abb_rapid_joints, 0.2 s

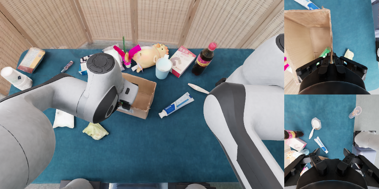R joints -1 -40 1 -154 0 113 46, 326 -252 306, -3 -1 -100, -100 1 3, 85. L joints -11 -10 -11 -154 -3 144 43, 379 99 162, 1 -1 -100, -96 29 -1, 6. Camera 157 -7 858, 36 1 -93, 4 -100 1
T_ROB_R: MoveAbsJ [-0.5,-39.5,0.9,-154.0,-0.2,112.7,45.6], vmax, fine, tool0;
T_ROB_R: g_MoveTo 85.0;
T_ROB_L: MoveAbsJ [-11.0,-10.2,-11.3,-154.0,-3.5,144.3,42.7], vmax, fine, tool0;
T_ROB_L: g_MoveTo 6.2;

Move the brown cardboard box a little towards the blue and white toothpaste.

T_ROB_L: MoveAbsJ [-11.2,-10.3,-11.4,-153.9,-3.6,144.2,42.5], vmax, fine, tool0;
T_ROB_L: g_MoveTo 0.3;
